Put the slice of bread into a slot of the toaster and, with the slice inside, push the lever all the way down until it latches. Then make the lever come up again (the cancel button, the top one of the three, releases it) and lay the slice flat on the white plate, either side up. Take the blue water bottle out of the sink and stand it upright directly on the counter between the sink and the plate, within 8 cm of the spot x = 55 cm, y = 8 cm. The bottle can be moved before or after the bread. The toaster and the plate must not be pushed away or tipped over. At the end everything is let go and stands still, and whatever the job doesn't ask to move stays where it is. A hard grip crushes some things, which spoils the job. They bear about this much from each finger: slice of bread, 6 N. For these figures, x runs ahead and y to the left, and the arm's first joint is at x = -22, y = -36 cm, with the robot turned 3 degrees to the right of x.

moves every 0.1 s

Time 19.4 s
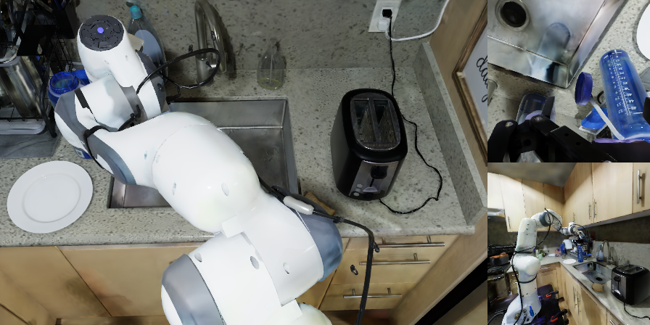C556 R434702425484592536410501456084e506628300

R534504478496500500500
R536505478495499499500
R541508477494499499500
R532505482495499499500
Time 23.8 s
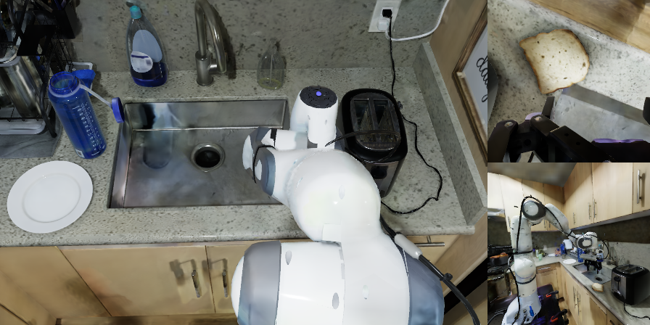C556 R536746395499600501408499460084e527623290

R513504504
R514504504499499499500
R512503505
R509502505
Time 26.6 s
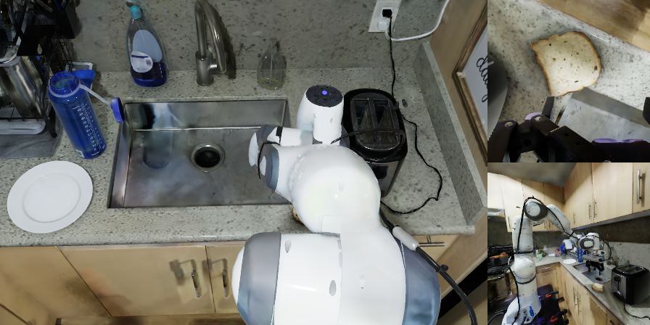C556 R539748396500600500409500459084e527623293

R509506490500499500478
R518514481500497500478
R526521473500495500481
R522518478501496499491
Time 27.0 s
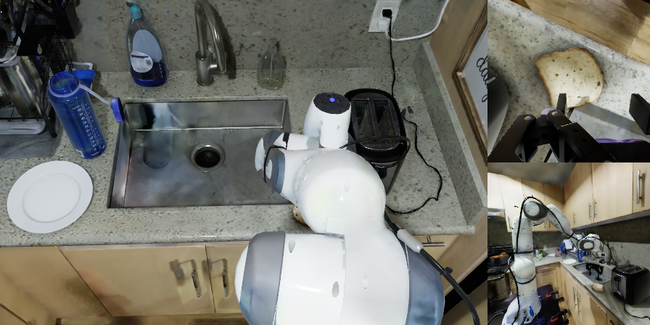C556 R544751391499600497410498457063e528623293

R524520478503495499473
R524521478503495499473
R527524475504494499474
R525531477503495499483
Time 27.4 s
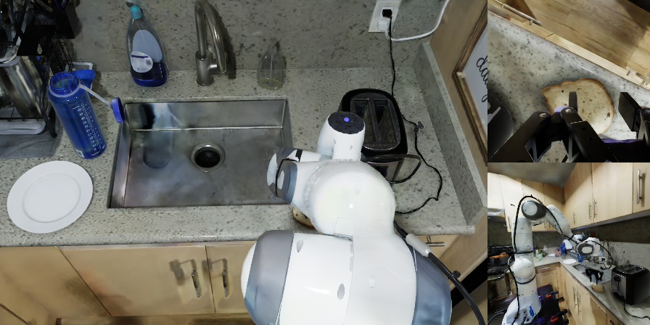C556 R551758384499600497411498454040e529623292

R522537481503495499493
R514537490503497499500
R508538498503498500500
R504532504
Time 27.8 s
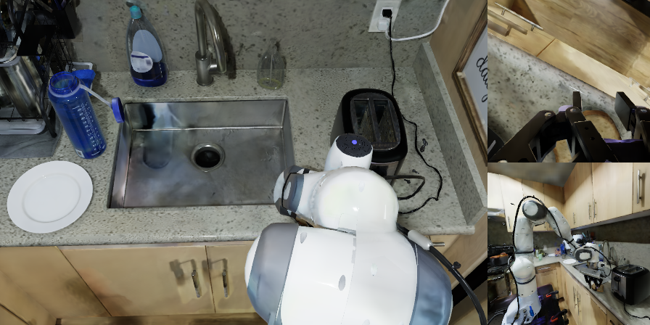C556 R555766379500600498413499451036e530624295

R503526506
R501518512
R498512516
R495508521
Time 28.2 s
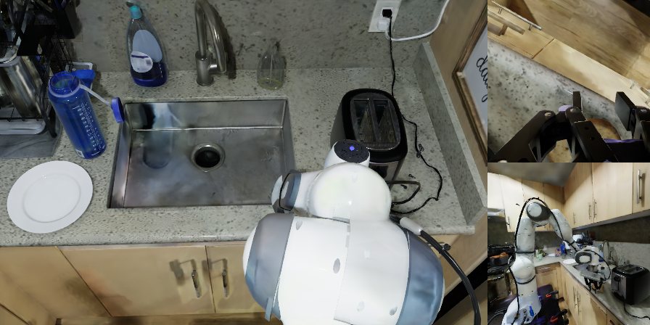C556 R554770379499600498413498450036e530625299

R494507525
R493507525
R494507524
R494507521
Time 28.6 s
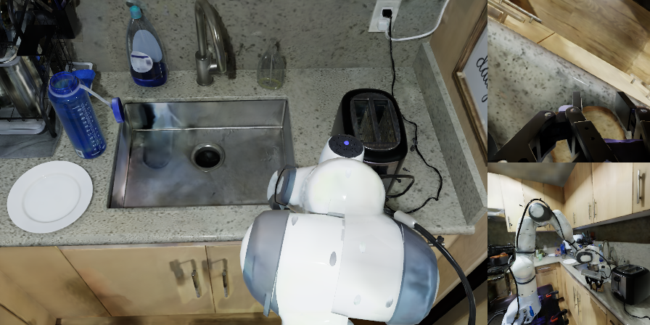C556 R552770384499600499414499449036e529626300

R496507517
R496507516
R495507516
R494507517
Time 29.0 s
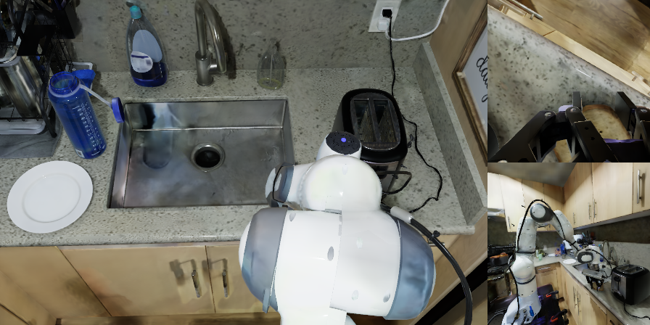C556 R551770386500600499414499449036e529627302

R493507517
R494507514
R495506512
R497506509
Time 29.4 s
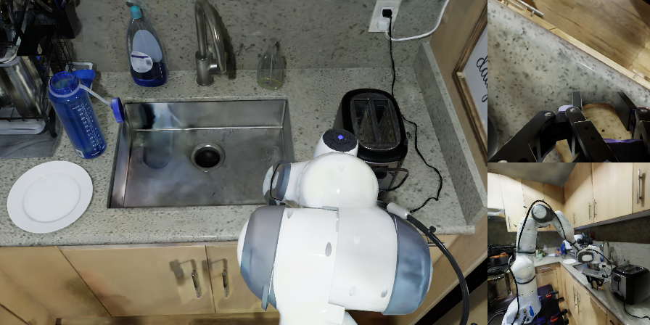C556 R550770388500600500414500449036e528627303

R497506508
R497506508
R497506508
R498506507
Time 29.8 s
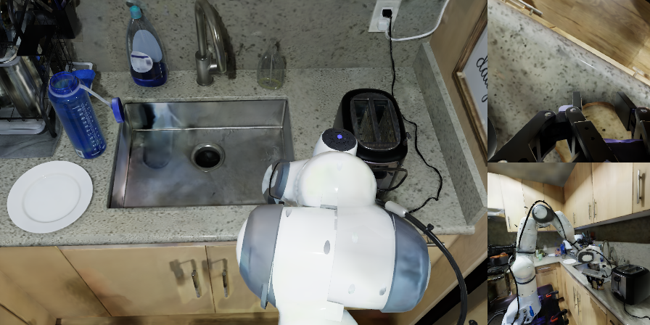C556 R549771389499600500414499450036e528628304

R500505505
R501504503
R501503502
R502486501
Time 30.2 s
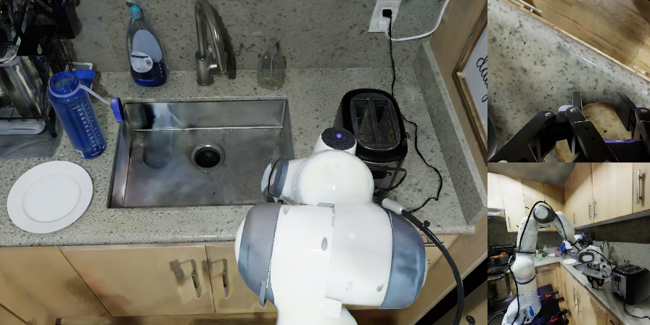C556 R549771389499600500413499451036e527628304

R502469499
R499465501500504493500
R496463502500508486500
R491469502499512481500
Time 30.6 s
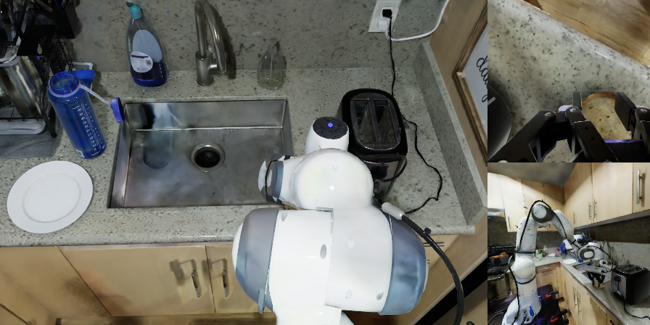C556 R548765393507600500411506455036e526627302

R488476503499514479500
R489481504499515478510
R492484506500515477510
R495486508500515476508
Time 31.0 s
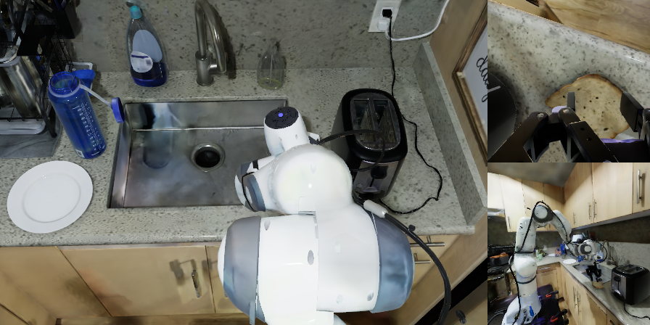C556 R542761394527596497408525469047e522627302

R497488511499515476500
R499491512499515475500
R500493514499515475500
R501495515499515474500
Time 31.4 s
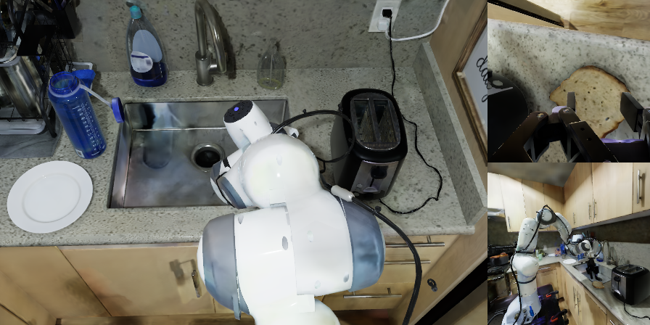C556 R537759397546588491412544484047e515630307

R501496516499515474500
R501497517499515473500
R502499518500515473500
R503501519500515473500
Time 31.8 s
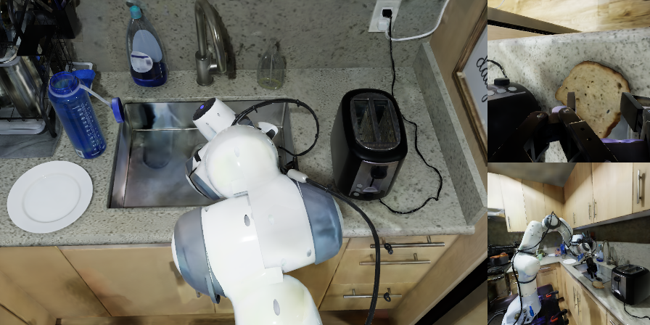C556 R534760400562576481422563497047e506638316

R503502519499515473500
R504504519499515473500
R504506519499515473500
R503507518499514475500
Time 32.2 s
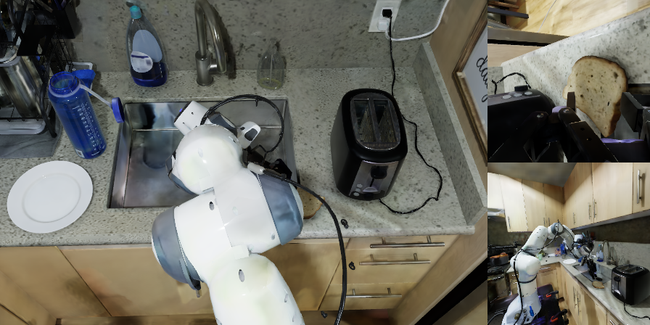C556 R532762403575559471440580508047e496652326

R503507517499513478500
R502506515499512482500
R504502512499509487500
R504500510499508489500
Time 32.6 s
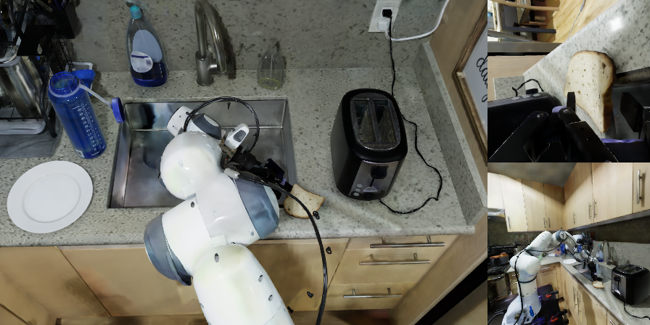C556 R531766406581545464456589512047e490667333

R504498509500508490500
R503497508500509490500
R503499508500509489500
R504499507500508491500
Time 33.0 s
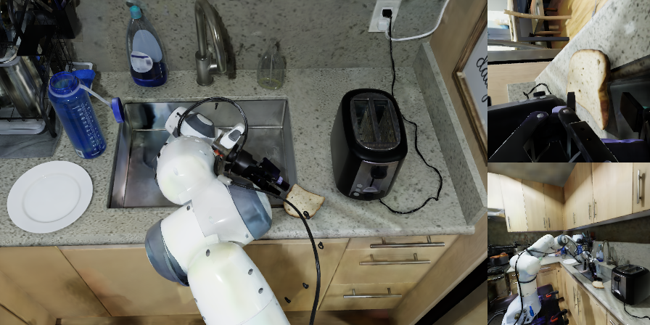C556 R530766407583539459464592515047e488676336

R506499506500506494500
R507497505500504497500
R508494503500504499500
R509492502500504500500
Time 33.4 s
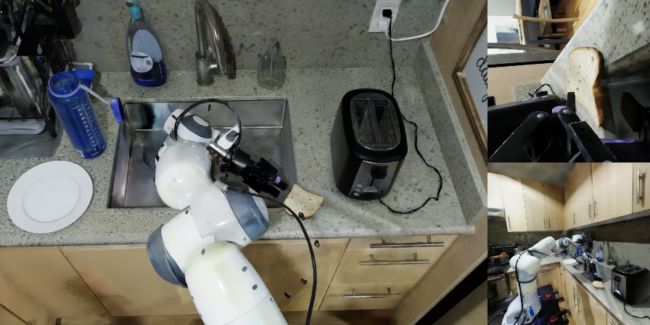C556 R529767409584534457470594516047e487683338

R508493501500503500500
R507496500
R504499499
R500501498
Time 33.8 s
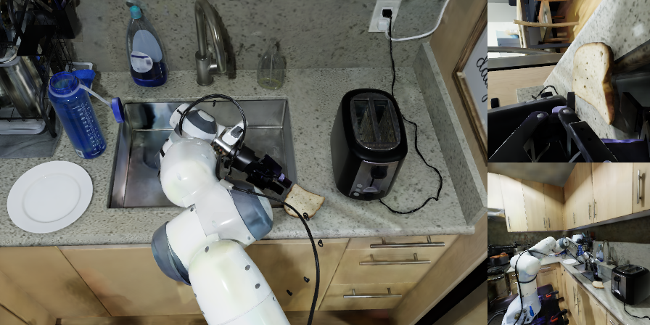C556 R532766409582534455471594518047e489683339

R498501498
R498501498
R498500498
R499500499
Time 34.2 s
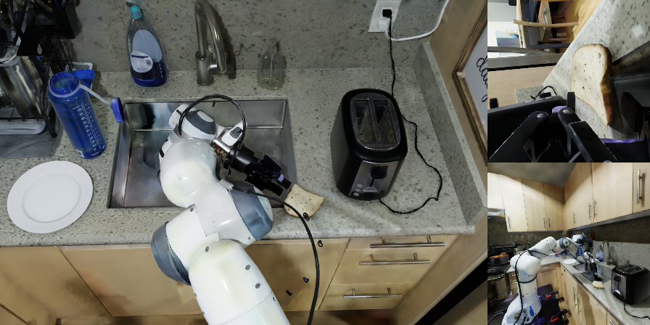C556 R531766409582534455470594517047e489683339

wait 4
R503506504499499500500
R505514509499497500500
R508519511500497500500
R510522514501496500500
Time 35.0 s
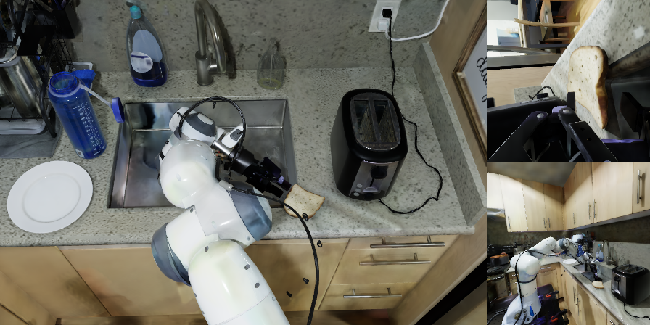C556 R532769409583533455470594515047e489685339

R514518513501496500500
R517512510502497500500
R520507507502497500500
R521503504502497500500
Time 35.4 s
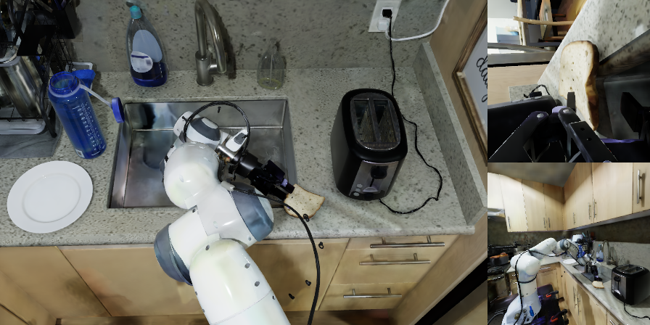C556 R535772409583533455470594514047e490686340

R522501501502497500500
R522500498502497501500
R516493499502498501491
R511487501502498501491
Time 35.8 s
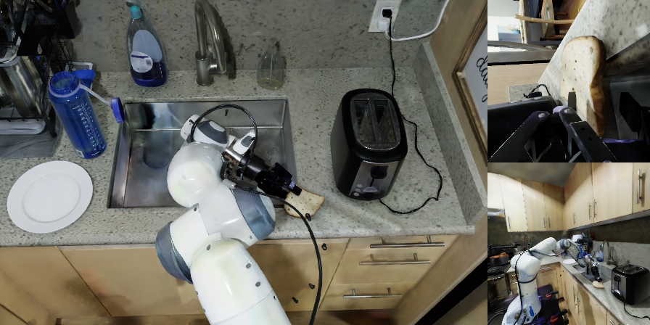C556 R539773408584532455471595514045e490685340

R507483503503498501485
R505481504503498501492
R504481504502498501485
R504480504502498501492
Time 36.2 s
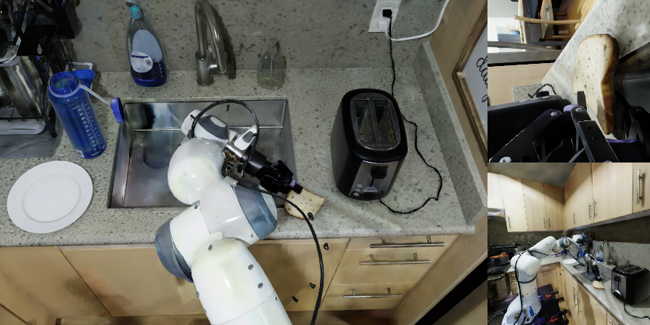C556 R540769408583533455470594515024e491682339

R504485503501497501483
R504488502501497500490
R504492501501497500491
R504494501
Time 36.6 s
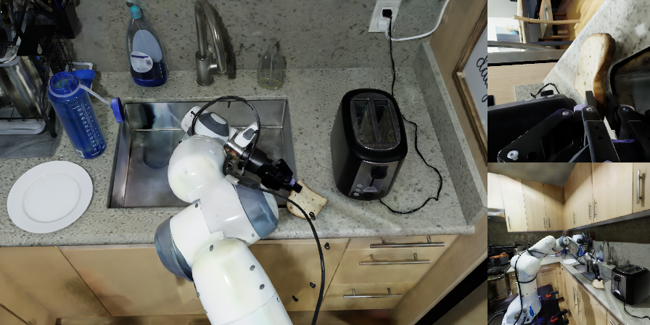C556 R540767408583534455470594515011e491680339

R503495502
R503495503
R502496503
R502497502
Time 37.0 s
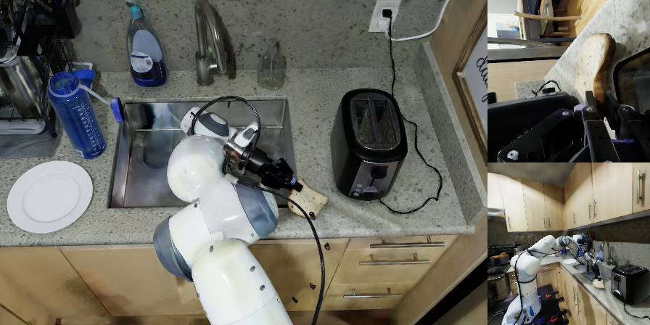C556 R540766409584534457470594515011e491678338

R501498501
hold
hold
hold
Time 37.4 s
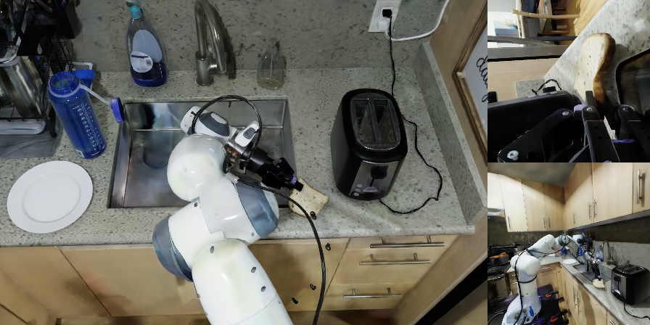C556 R540765409584534458469594515011e491677338

hold
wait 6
R500501501500501500506
R500501501500501500506
R500502501500501500505
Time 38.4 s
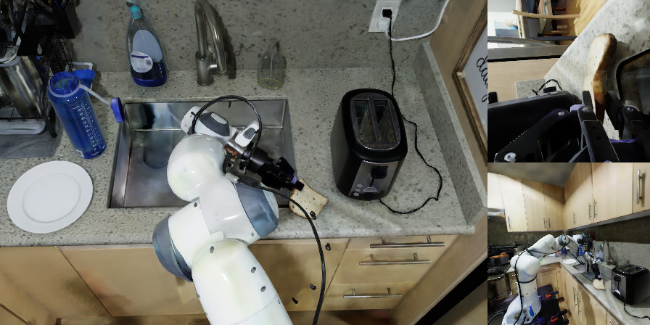C556 R541765409584534458469594515017e491677338

hold
hold
hold
hold
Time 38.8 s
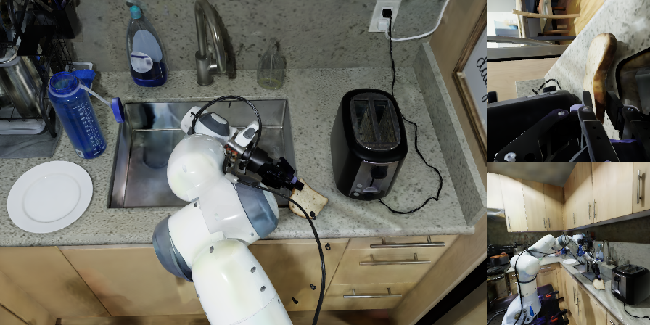C556 R541765409584534458469594516017e491677338

hold
hold
hold
R500499498499501500494
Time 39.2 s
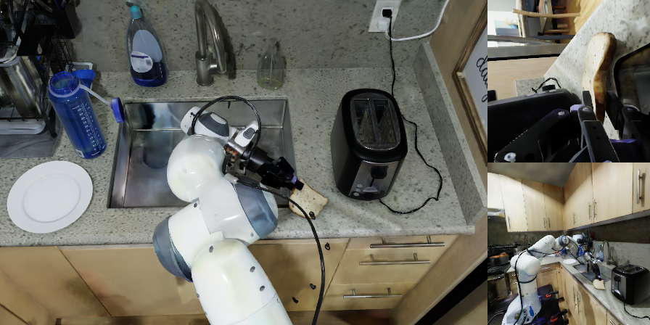C556 R541766410584534458470594516016e491678338

R500499497499501500494
R499499497
R499500498
hold
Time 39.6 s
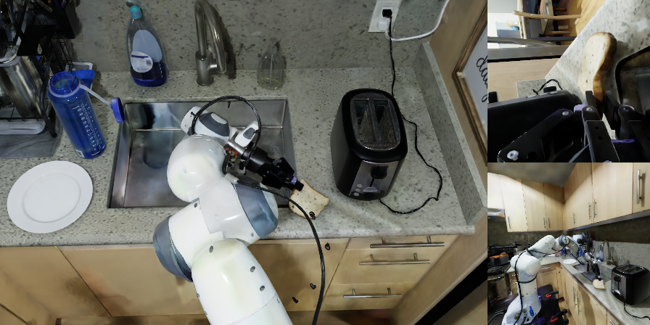C556 R541765409584534457470594515011e491678338

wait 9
R500500500500500500506
R500500500500500500506
R500500500500500500505
hold
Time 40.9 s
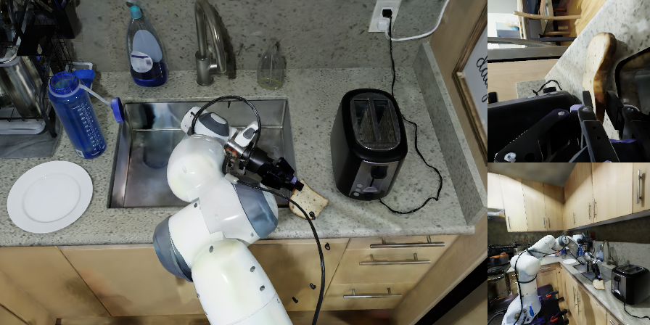C556 R540765409584534457470594515017e491678338

hold
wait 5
R500500500500500500495
R500500500500500500495
R500500500500500500495
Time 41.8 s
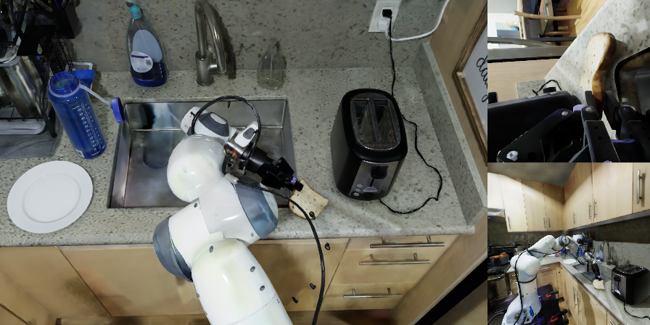C556 R540766409584534457470594515012e491678338

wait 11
R496499501
R491499501
R487499502
R484500502
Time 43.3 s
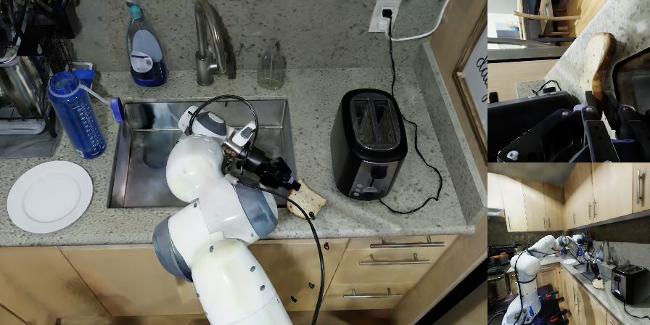C556 R538765409584534457470594515011e490678338

R488505502500500500512
R493510501500500500512
R497514500501500500522
R500514500501500499513
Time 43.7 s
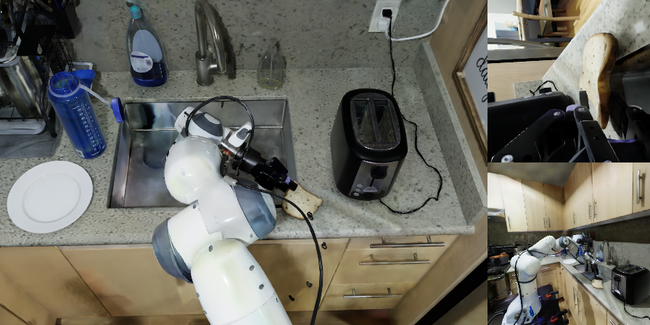C556 R536767409584534457469594514028e490680339

R500514500501500499511
R500513501502500500514
R500513501502500500511
R500514502502500500511
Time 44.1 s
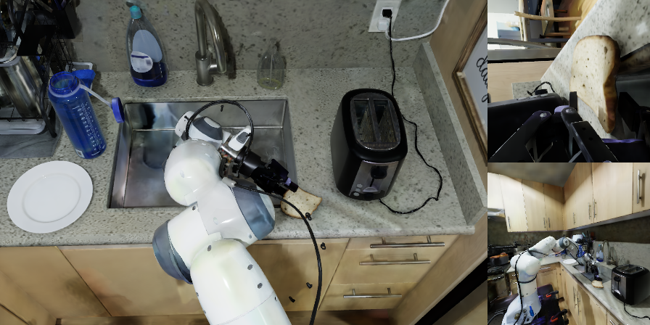C556 R536770408584533457470595513045e490682339

R500512503
R500510503
R500508503503500501500
R499506503503500501500
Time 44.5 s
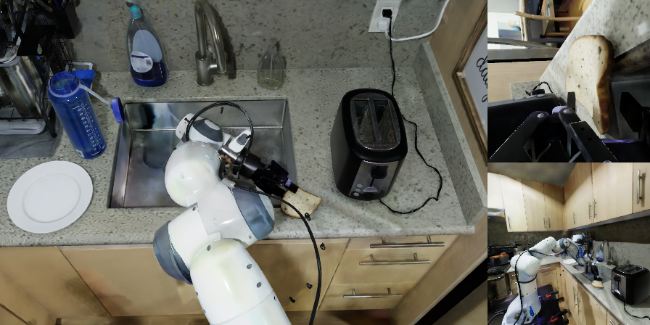C556 R537771408584532457470595513046e490684339

R499505503503500501500
R499505503503500501500
R500505502503500501500
R500504502
R501503501
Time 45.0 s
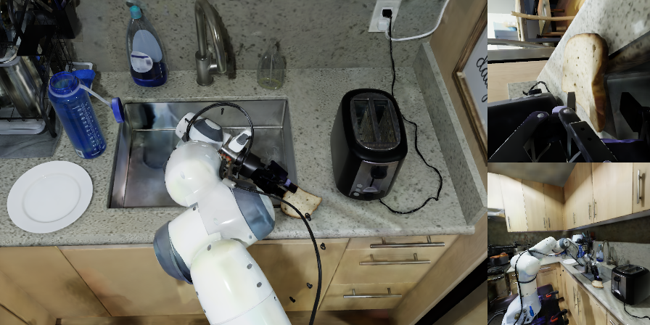C556 R536772409584534457469594515046e490684340

hold
hold
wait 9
R504498500
R509498500
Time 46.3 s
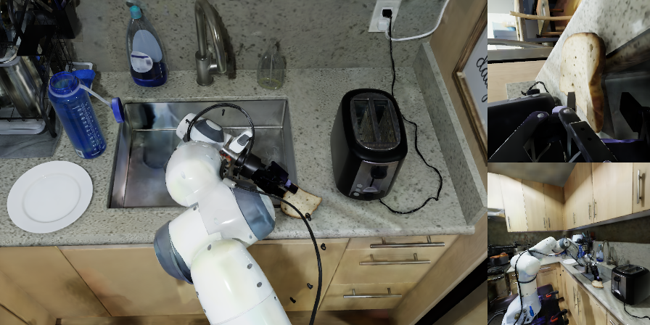C556 R537773409584534457469594515046e490684340

R513497500
R517496500
R513491501500500500492
R509486501500500500492
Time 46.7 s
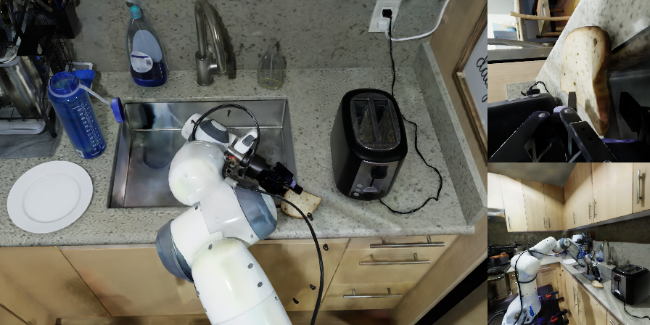C556 R540773409584534457470594516041e491683340

R504481501500499500485
R502477501499499500492
R503475500499499500485
R504473499498499499492
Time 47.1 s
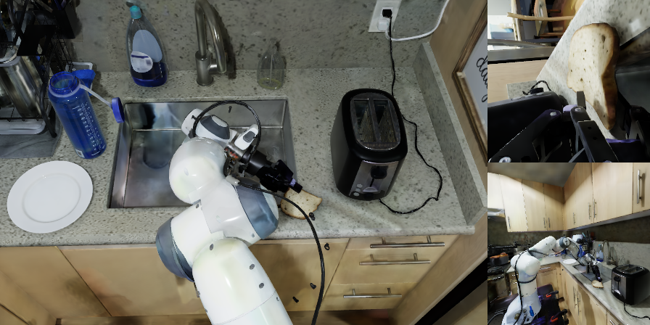C556 R539770410583536457468593518025e491681340

R504477498498499499482
R505481497497499498489
R505485497497498498491
R504487497496498498500
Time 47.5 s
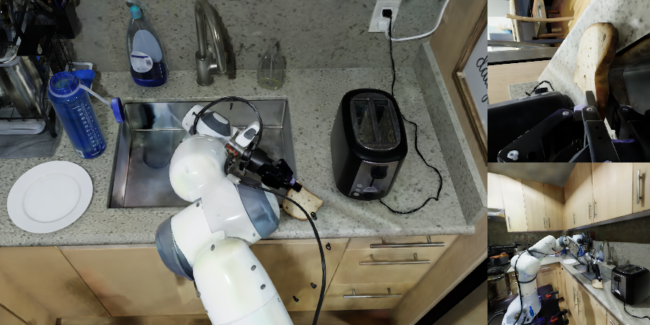C556 R540768410582537457468593519011e491679339

R503488498496498498500
R503487499497498498500
R502488498497498498500
R501490498
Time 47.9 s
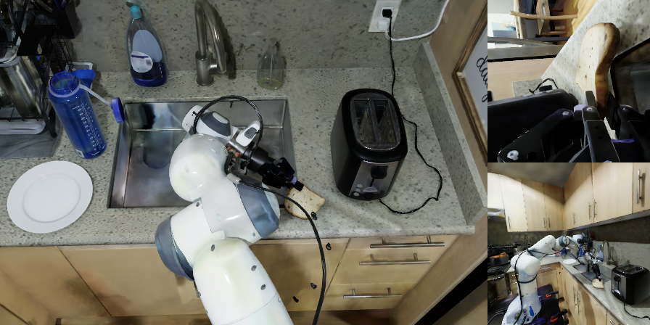C556 R541767410583535458469594517011e491679339

R500494498
R499497499
hold
hold
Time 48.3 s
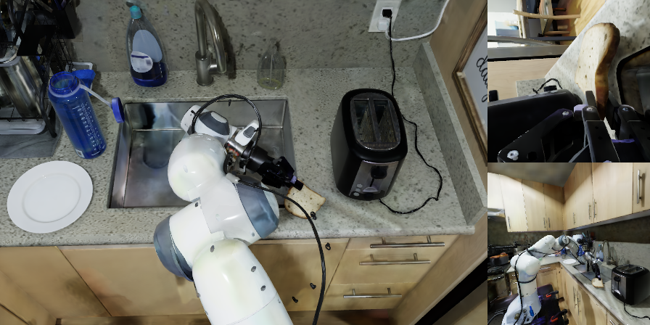C556 R541765409584534458469594515011e491677338

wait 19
R496483502
R492465504
R490451505502498504500
R489444505504496510500
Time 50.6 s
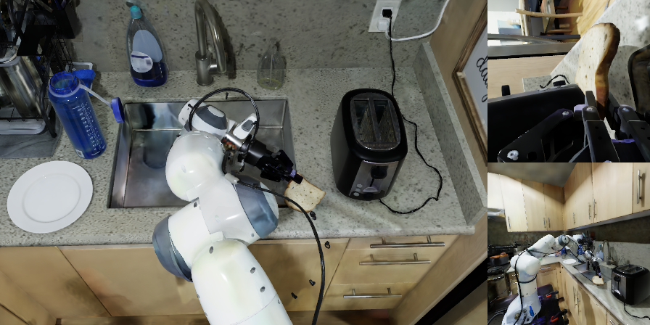C556 R540760411584533458470594516011e491677338

R492443504506493516500
R496445501507491521500
R499451499509489525500
R500455496509488526500
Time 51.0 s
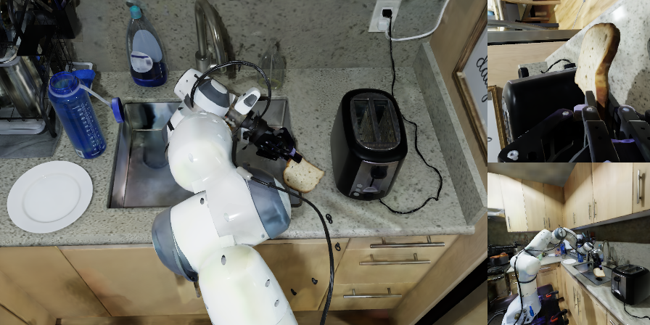C556 R538742417580550468453586520011e495659331

R500458494509487527500
R499461494510487527500
R498463494510487528500
R496464494510487528500
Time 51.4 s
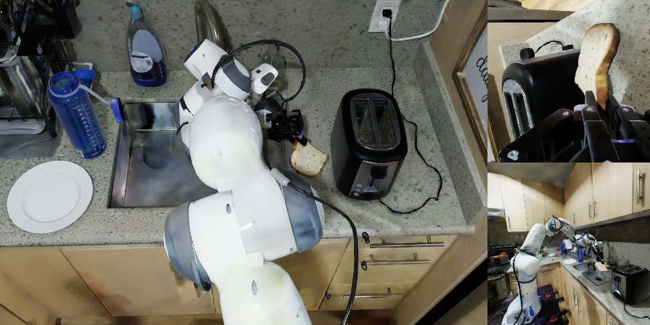C556 R540728420570569482434572520011e504642320

R493464494510487529500
R490464494510487529500
R489464495511487529500
R489464496511487529500
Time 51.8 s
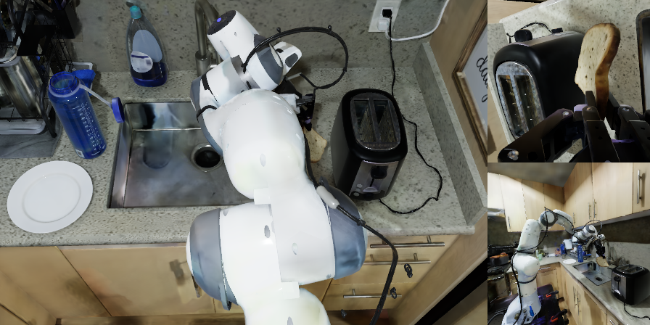C556 R540715423552585496416552516011e513631309

R491465498511487529500
R493466500511487528500
R499469502511487528500
R504471505512487527500
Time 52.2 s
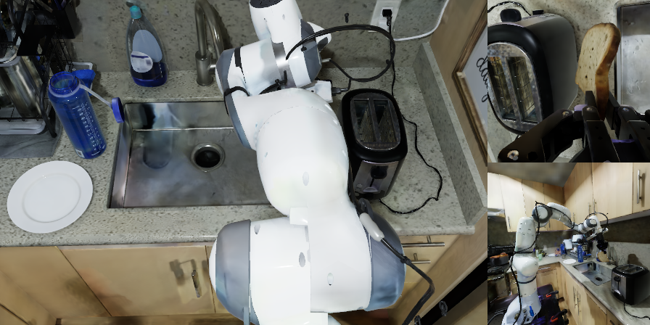C556 R541706425532595507406531510011e520626301

R514477508511489525500
R523481511511490523500
R531488513510491519500
R536493516509492517500
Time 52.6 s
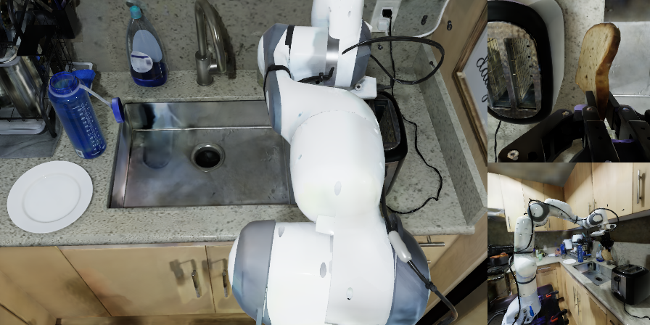C556 R550699427506598517400506500011e526625298

R536496518508494514500
R537499522508494513500
R539501525507495512500
R538502526506495511500
